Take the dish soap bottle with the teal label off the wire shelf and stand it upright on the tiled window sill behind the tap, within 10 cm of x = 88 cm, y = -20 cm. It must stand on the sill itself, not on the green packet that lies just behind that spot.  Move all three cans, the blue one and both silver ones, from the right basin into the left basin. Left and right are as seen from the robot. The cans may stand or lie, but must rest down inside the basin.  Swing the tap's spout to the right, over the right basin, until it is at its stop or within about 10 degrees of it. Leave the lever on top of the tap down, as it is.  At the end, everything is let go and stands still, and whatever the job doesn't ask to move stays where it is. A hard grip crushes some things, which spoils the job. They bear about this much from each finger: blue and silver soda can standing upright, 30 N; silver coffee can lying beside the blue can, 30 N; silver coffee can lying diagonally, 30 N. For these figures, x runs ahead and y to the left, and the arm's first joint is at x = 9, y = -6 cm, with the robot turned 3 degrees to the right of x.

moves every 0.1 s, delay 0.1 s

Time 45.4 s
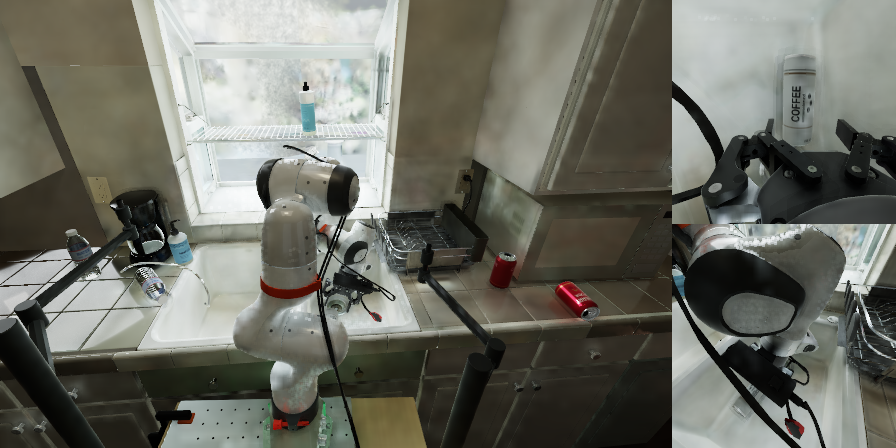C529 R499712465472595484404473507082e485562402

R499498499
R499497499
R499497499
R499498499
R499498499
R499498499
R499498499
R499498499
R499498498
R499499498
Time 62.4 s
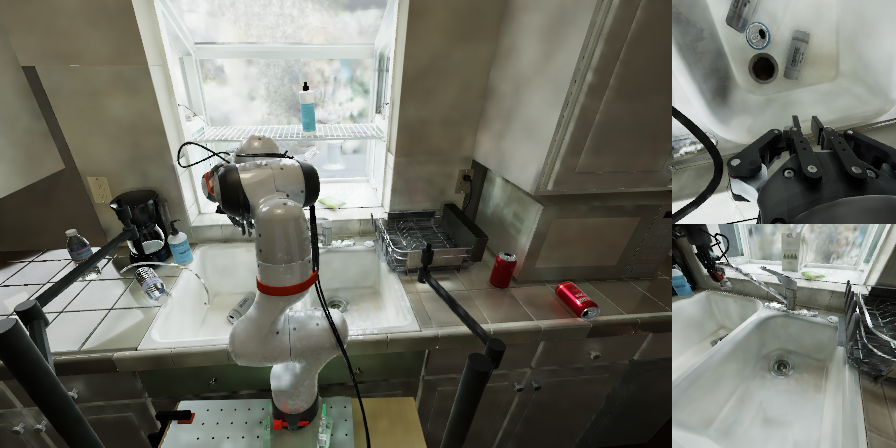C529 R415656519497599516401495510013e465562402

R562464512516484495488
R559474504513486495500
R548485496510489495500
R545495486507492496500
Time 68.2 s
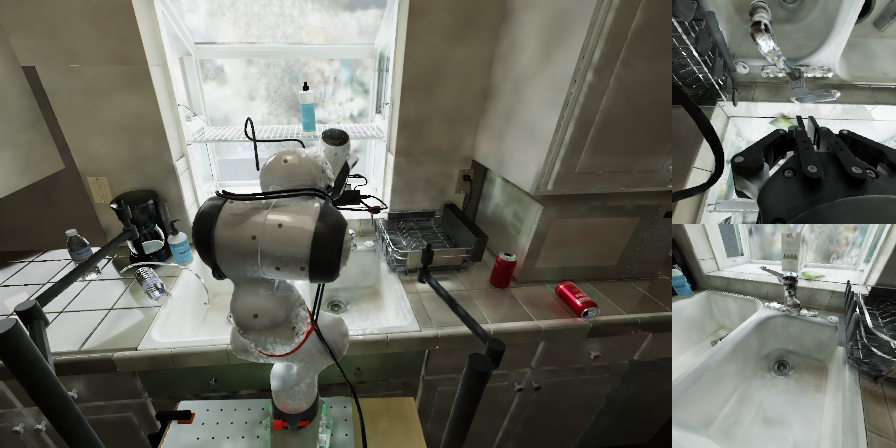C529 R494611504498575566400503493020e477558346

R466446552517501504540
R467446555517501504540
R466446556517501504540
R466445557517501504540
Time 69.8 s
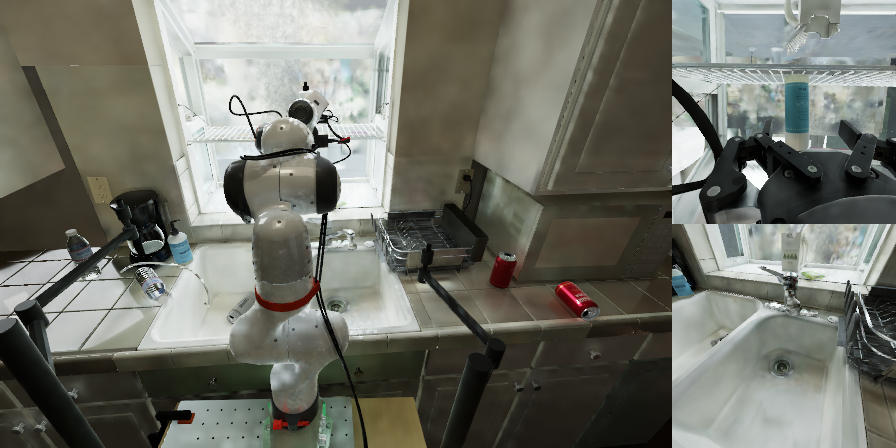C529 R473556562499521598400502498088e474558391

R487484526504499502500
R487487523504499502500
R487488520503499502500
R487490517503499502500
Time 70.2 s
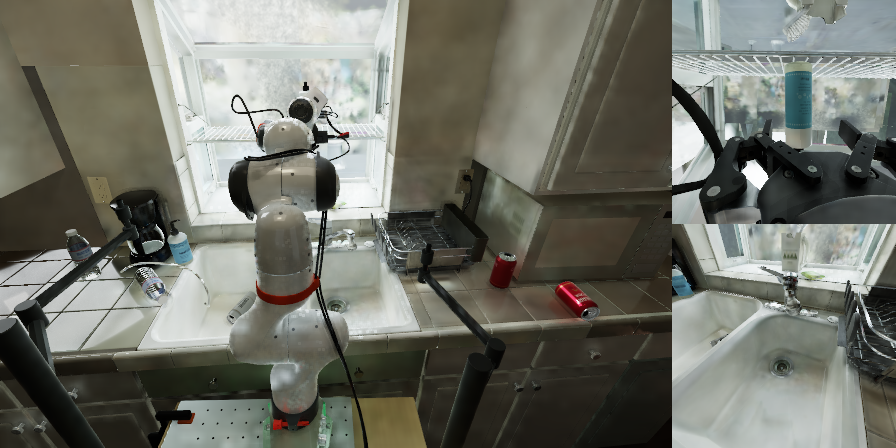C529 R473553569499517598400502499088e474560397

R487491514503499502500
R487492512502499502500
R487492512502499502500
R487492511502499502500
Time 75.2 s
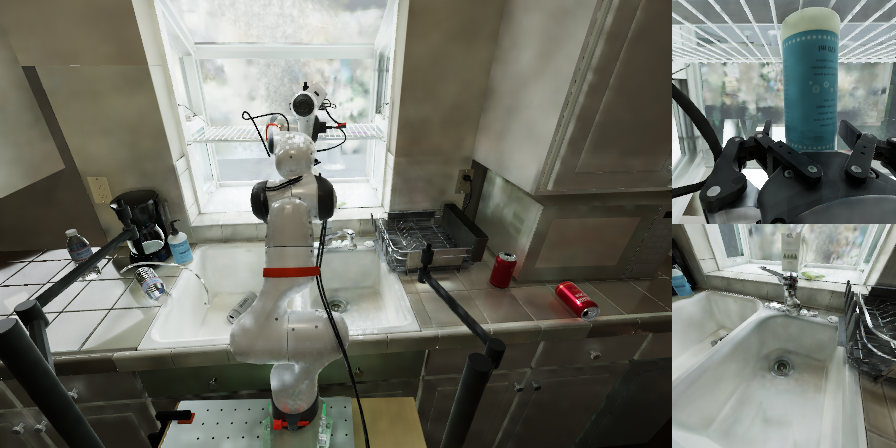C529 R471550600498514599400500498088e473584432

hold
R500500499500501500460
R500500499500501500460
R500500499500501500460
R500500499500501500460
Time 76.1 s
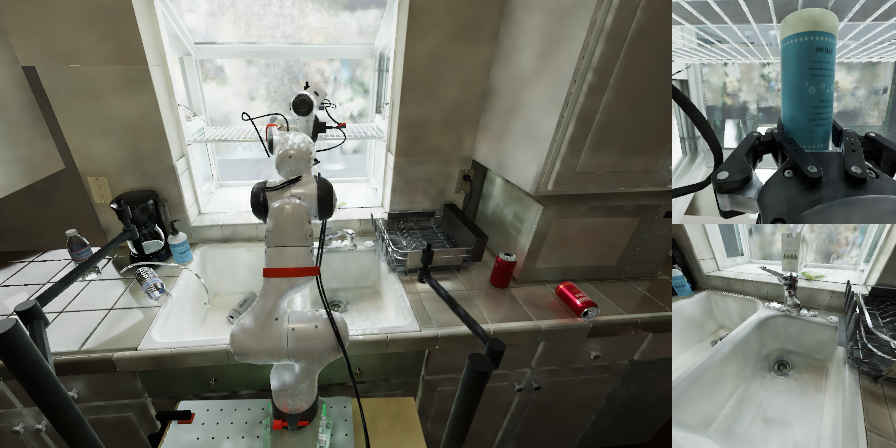C529 R471550600499514599400500499059e472584432

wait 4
R501496498
R501493496
R501486491
R500479486
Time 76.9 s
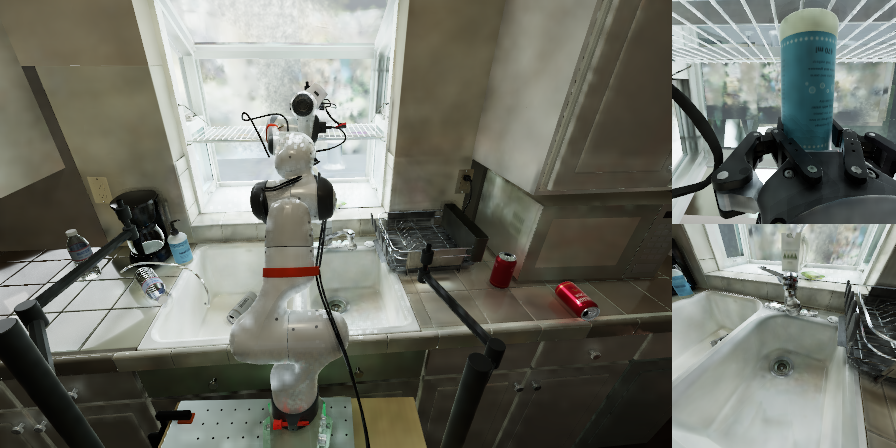C529 R471550600499514599400500499059e472583431

R499472478
R497466471
R496471475
R495479481
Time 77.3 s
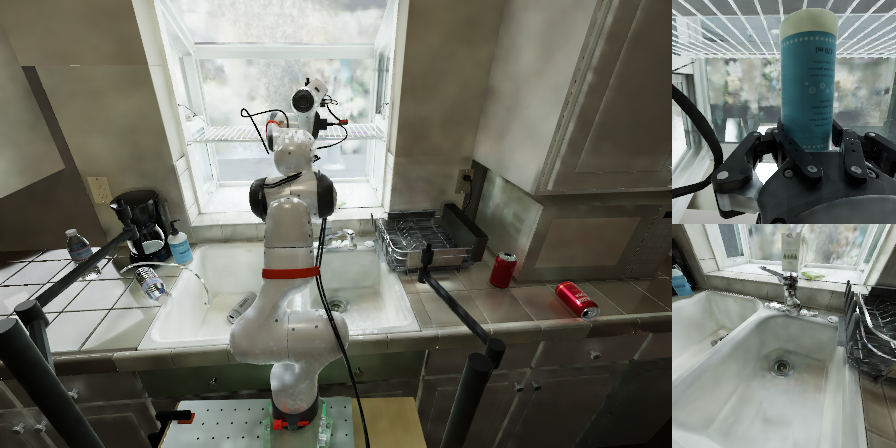C529 R473544595500514599400500500059e473580428

R494487488
R494492493
R494493495
R495492496
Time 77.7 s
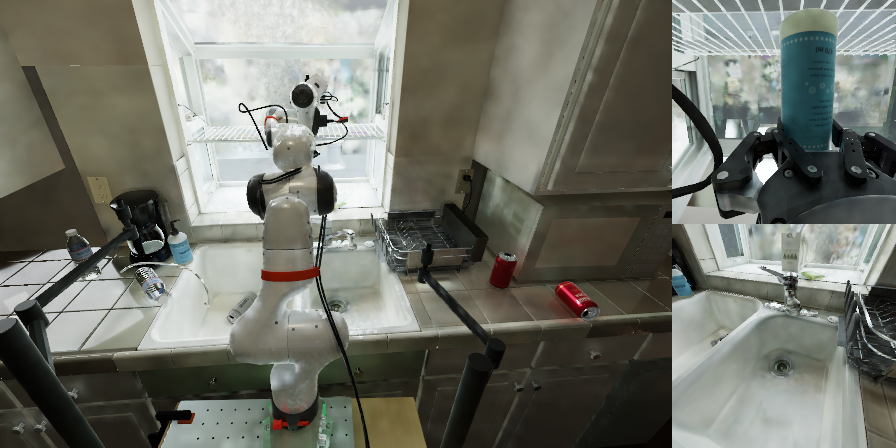C529 R472543593499515599400500499059e473577425

R496492497
R498493498
R499497499
R500499501
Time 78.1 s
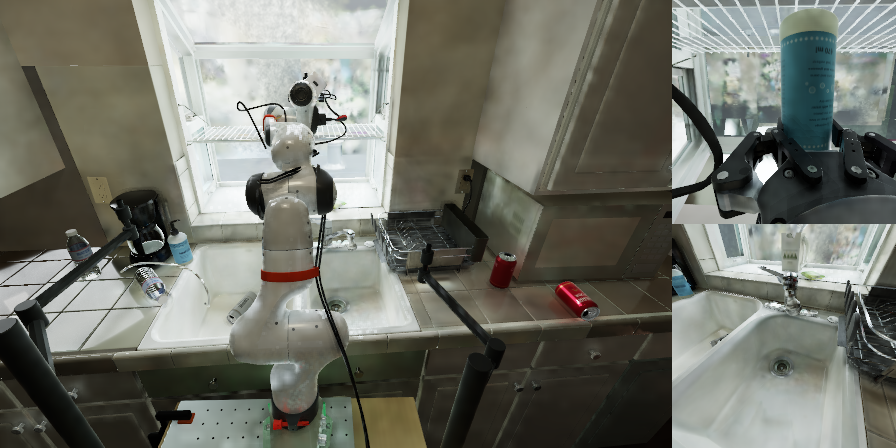C529 R471541592499514599400500499059e472576424

hold
hold
hold
hold
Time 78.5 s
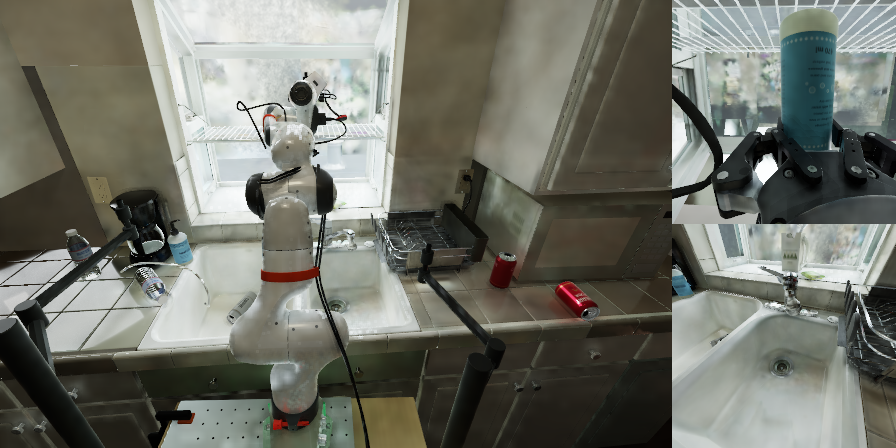C529 R471541592499514599400500499059e472575423

hold
R501500489498503501490
R502500478495506501490
R502502463491510502490
R502503451489512503490
R504505444488513505490
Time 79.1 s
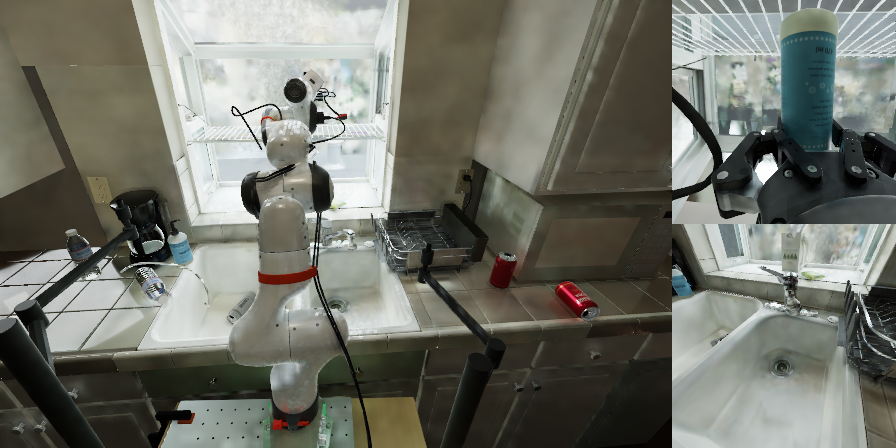C529 R471541587507519598400504506059e470571418

R506516443489515506490
R506527446490517506490
R503529459493513505490
R499539471496512505490
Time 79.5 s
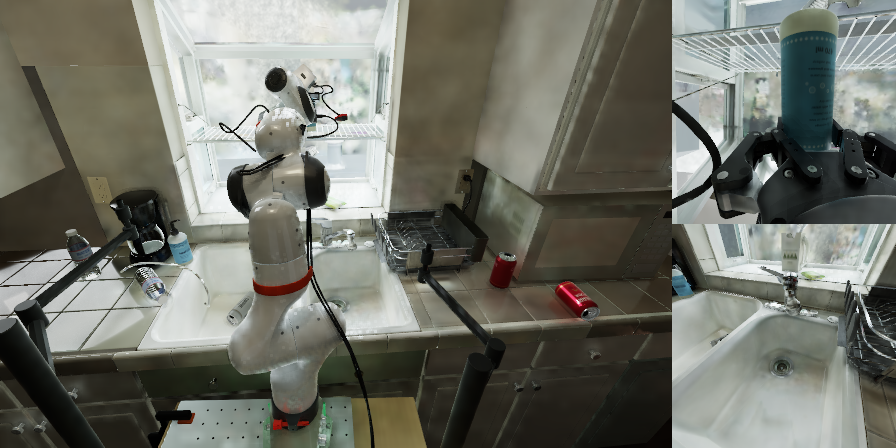C529 R474544573523529593403504523059e469563405

R497544480498512504490
R495545486500512503490
R494546491501511502490
R493545494503511502490
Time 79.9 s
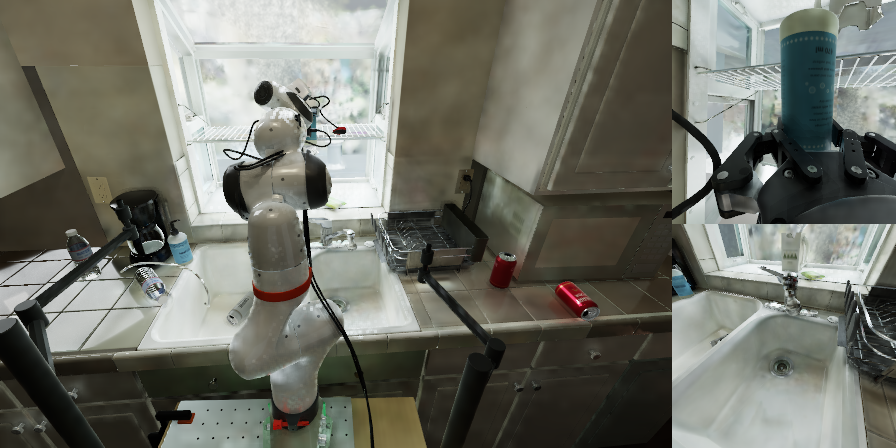C529 R475557569535531589407503536059e469561400

R494545496504511501490
R493533497503508501490
R493533499504509501490
R493533501504510500490
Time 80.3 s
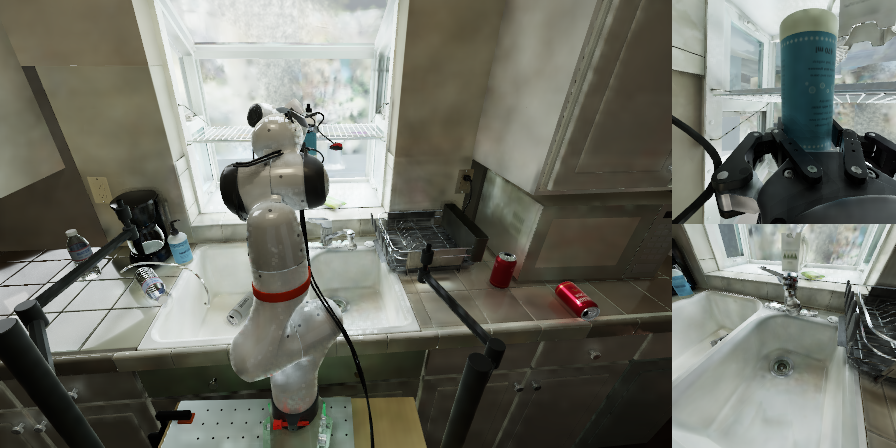C529 R476571568544529585411503546059e468561400

R493539503505511500490
R492532504504509500490
R492533505504509499490
R493534505505510499490
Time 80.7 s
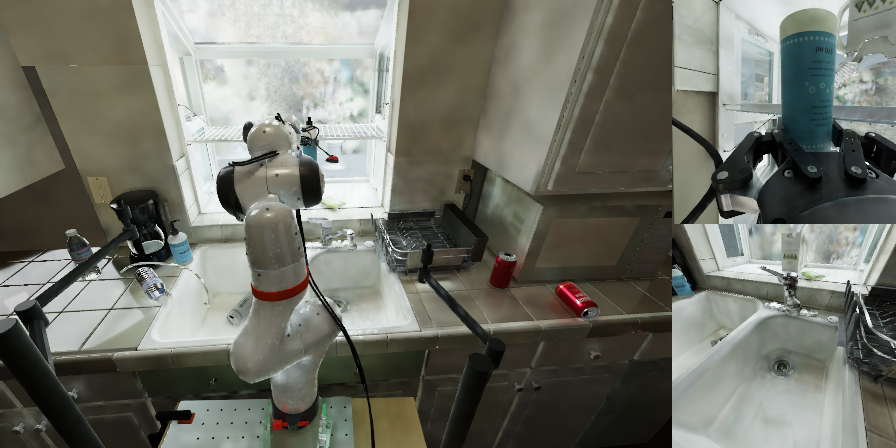C529 R476583568554527580417503555059e465562402

R494538504505511498490
R493531504505509498490
R493533505505509498490
R494534505505510498490
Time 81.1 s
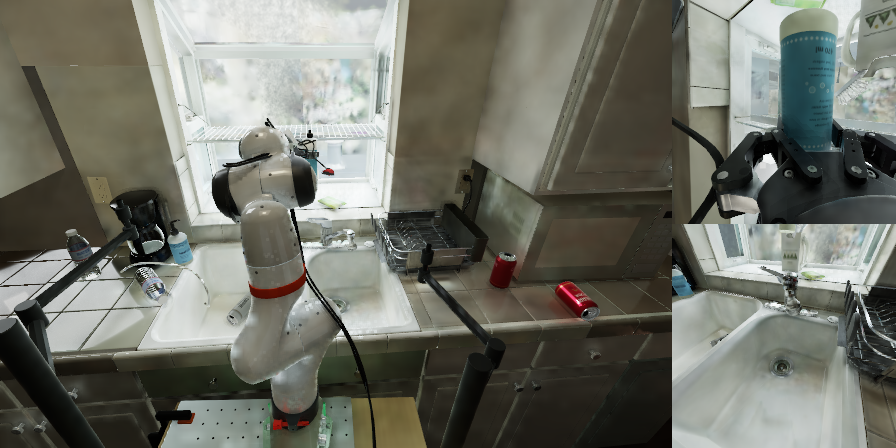C529 R476595568562525574423502564059e461565406

R495538505506511498490
R494530505505508498490
R494531506505506497490
R495532505506506496490
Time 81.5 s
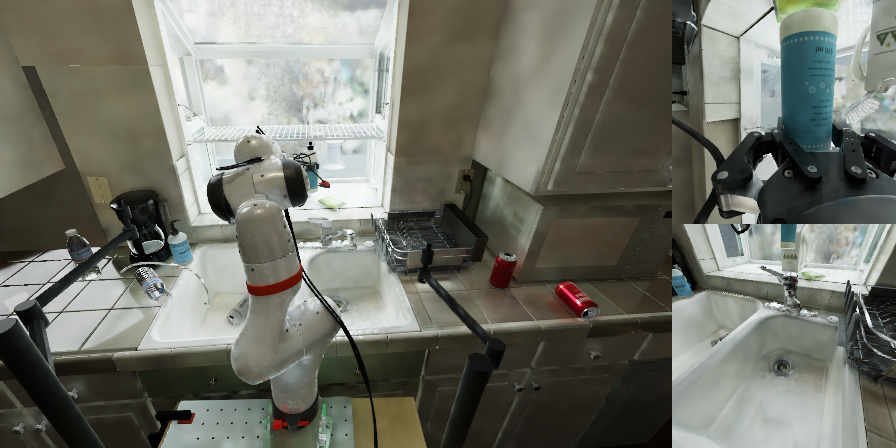C529 R477607568569523568430502571059e456568410

R497534505506506496490
R498539504506504496490
R499540503506502495490
R499535502506501495490
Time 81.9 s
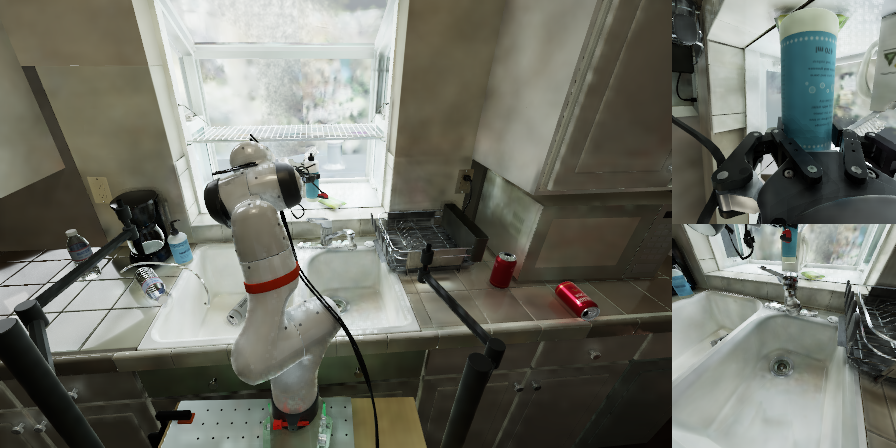C529 R478619569573518565433501575059e452572414

R499522501505500497490
R497516501504500497490
R496512501503499498490
R496511500503499498490
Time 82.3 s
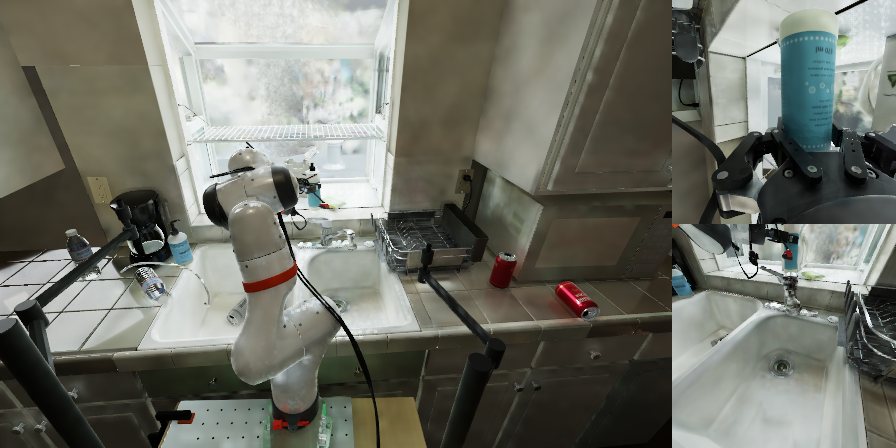C529 R479627569574515565434501575059e450575417

R496512500503499498490
R496509500503499498490
R495508501503499498490
R494507501
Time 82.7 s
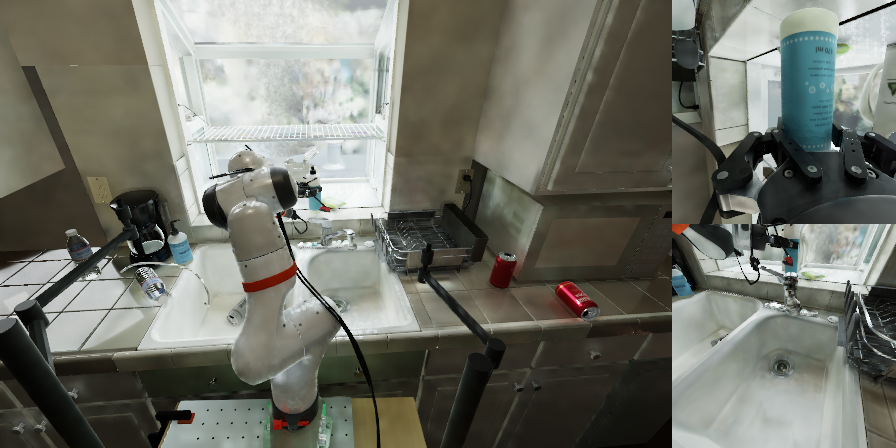C529 R480631569574514565434501575059e450576418

R494507501
R494508500
R494508500
R494505500
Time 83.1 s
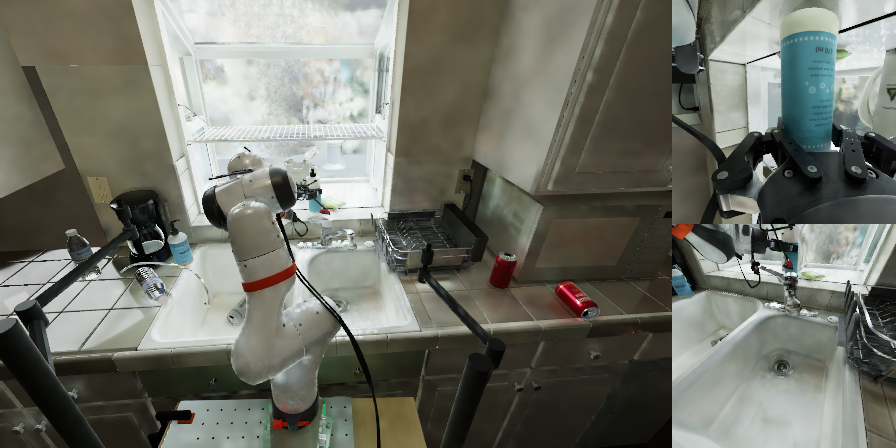C529 R480633569574514566434501575059e449576419

R495502501
R495501501
R495501501
R495501501
R495501501
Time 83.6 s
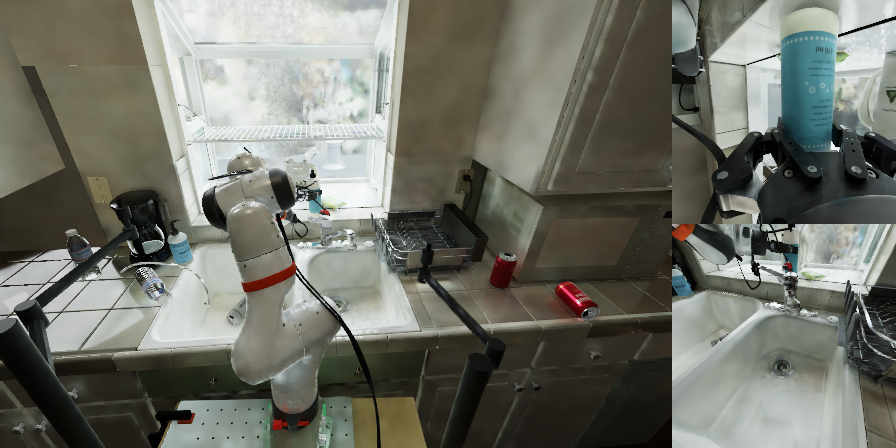C529 R479634569574513566434501575059e449577419

R495501500
R496501500
R497501500
hold
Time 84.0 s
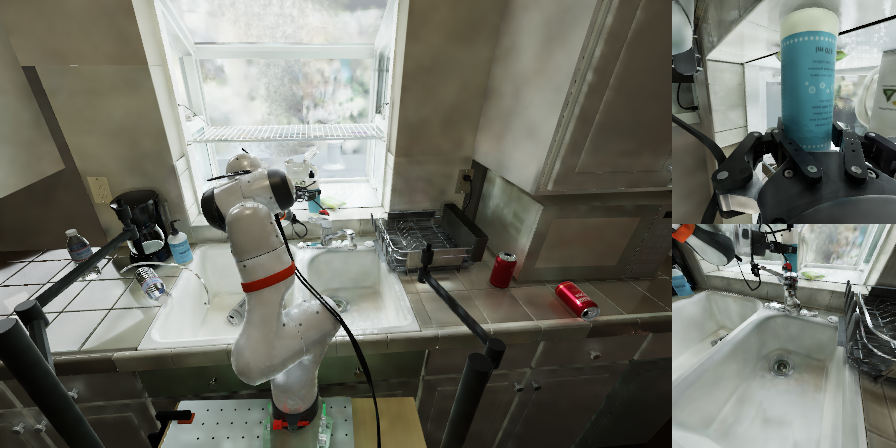C529 R478633569574512566433500574059e448577419

hold
hold
hold
R500501500500500501529
R500501500500500501529
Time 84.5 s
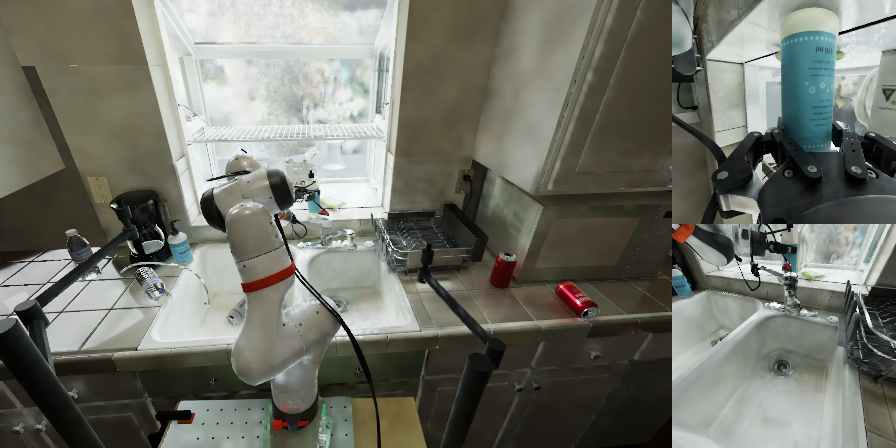C529 R478633569574512566433500574059e448577419

R500501500500500501529
R500502499499500500521
R492502492499500500513
R483501484
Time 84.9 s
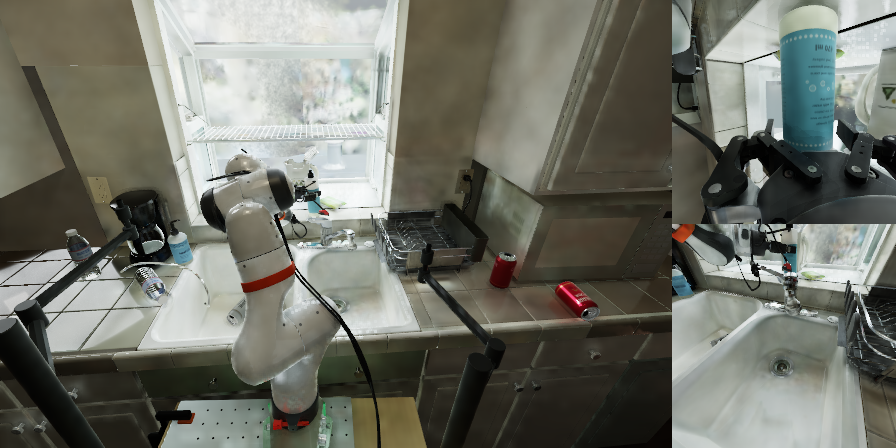C529 R478633569574511566433500574088e447577418

R473496476
R466493469
R466491466
R477495471497501503500
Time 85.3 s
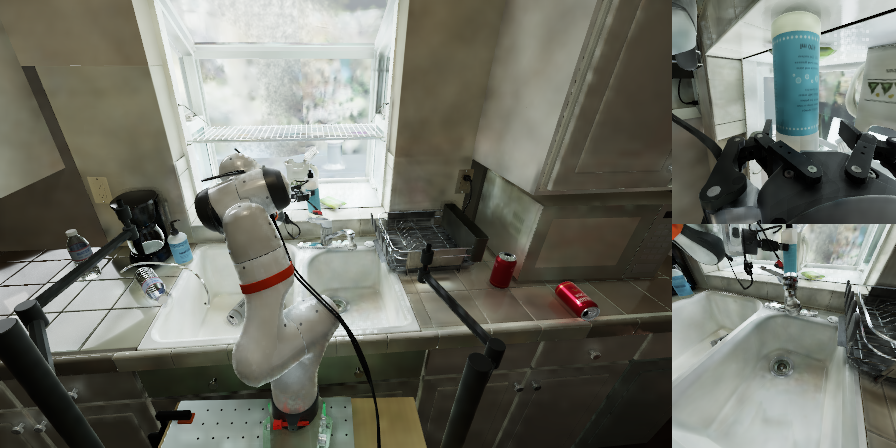C529 R468630565574508567433500574088e446575415

R473488470497501503500
R467480468496502503500
R474484473495501502500
R483492478494501502500
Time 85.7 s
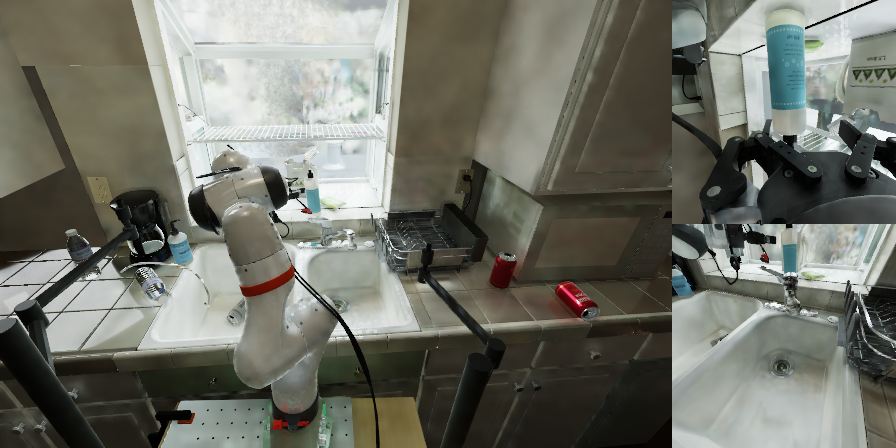C529 R458623559574508567433497574088e445572411

R496502485494501502500
R505507489494502501500
R506509491494502501500
R505508492495501501500
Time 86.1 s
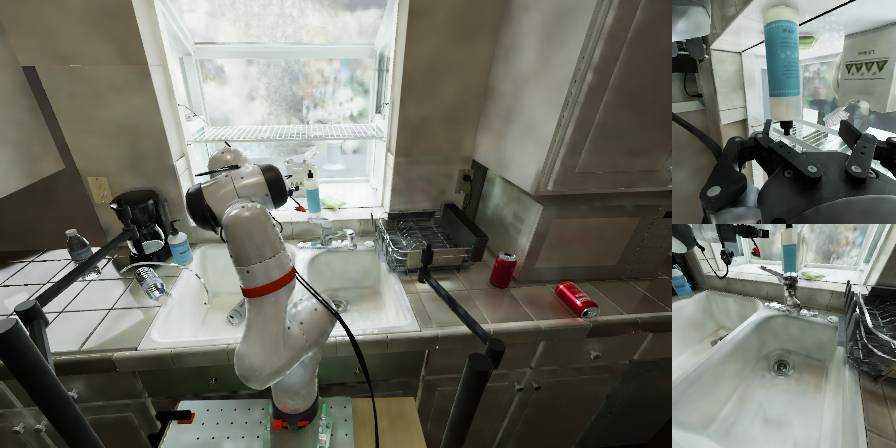C529 R456622557574509567433498574088e446571408

R503506493496501501500
R502503495497500501500
R501501497
hold
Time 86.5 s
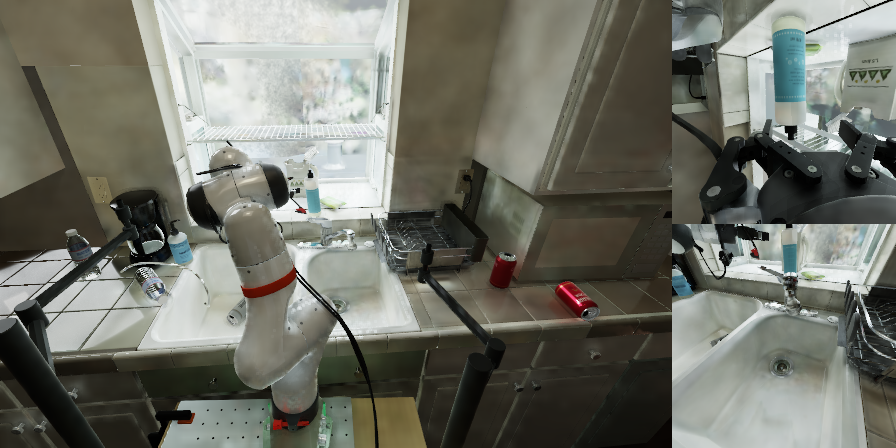C529 R457624555574512566434500575088e447570408

hold
hold
R499501502
R499501502
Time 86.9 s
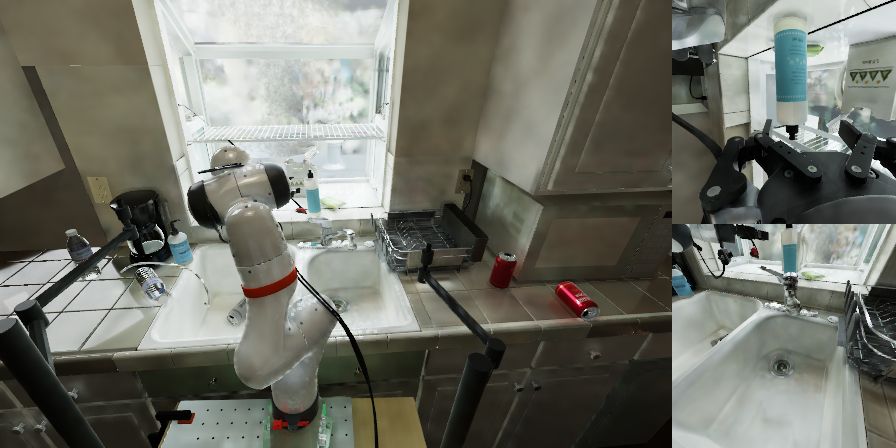C529 R457624555574512566433501575088e447569407

R499501502
R499500502
R499500502
R499500502
R499500502
R499500502
R499500502
R499500502
R499500502
R499500502
R499500502
R499500502
R499500502
R500500502
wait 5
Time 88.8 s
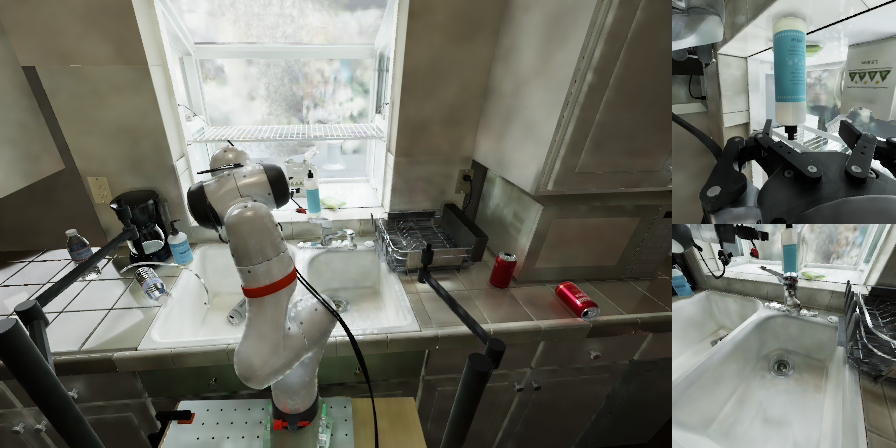C529 R457624555574512566433501575088e447570408

hold
hold
hold
hold
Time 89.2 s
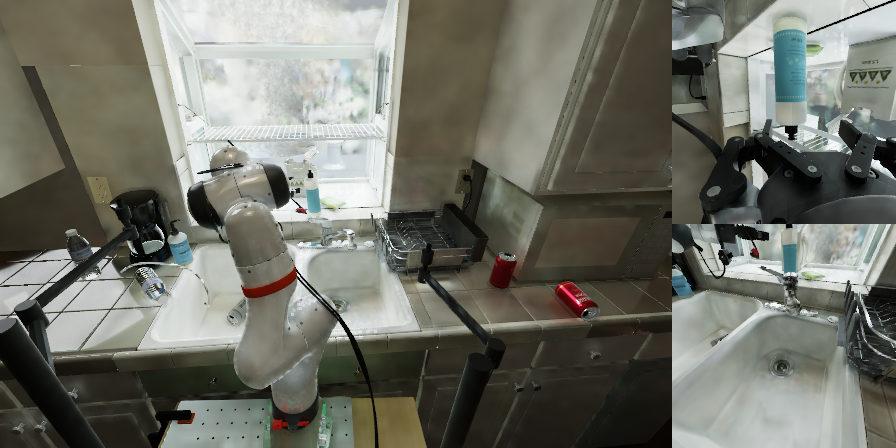C529 R457624555574512566434501575088e447570408

done
